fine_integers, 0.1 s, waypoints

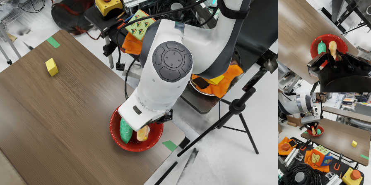R 480 211 14, 8 -13 -99, -69 71 -15, 26. Camera 639 383 686, -29 -33 -90, -73 68 -2
47970,21052,1394,-11710,28743,-2313,2581

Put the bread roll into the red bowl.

48162,21642,778,-11433,28668,-1930,393
